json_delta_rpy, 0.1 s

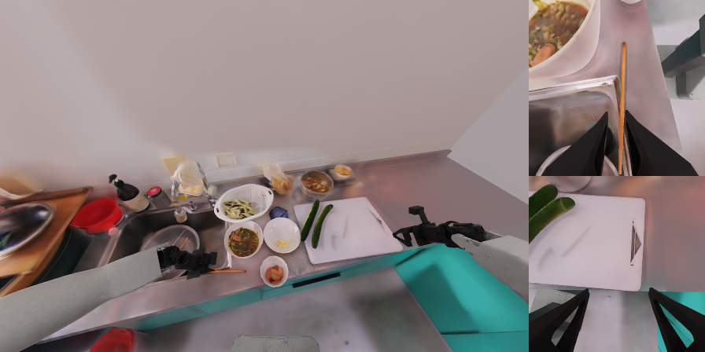R 484 -529 351, 49 12 -86, 23 -97 0, 89. L 379 288 240, 11 -52 -85, -99 -6 -9, 25. Base. Camera 153 61 998, 72 1 -69, 1 -100 0

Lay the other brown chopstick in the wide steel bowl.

{"left": {"position": {"x": -0.6, "y": -1.5, "z": -0.8}, "rotation": {"roll": 0.1, "pitch": 0.1, "yaw": -0.5}, "grip": 0.27}}
